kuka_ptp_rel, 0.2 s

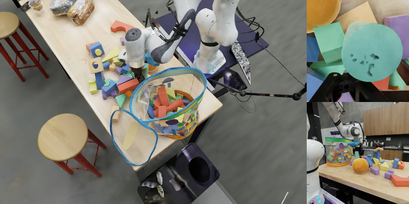R joints 5 -5 -10 -139 1 134 4, 476 -34 73, 0 2 -100, 15 99 2, 59. Camera 770 551 1073, -25 -38 -89, -83 55 0

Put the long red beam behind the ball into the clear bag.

PTP_REL {A1 0.05, A2 0.26, A3 0.08, A4 0.04, A5 -0.17, A6 0.02, A7 0.04}
GRIP(18.2)
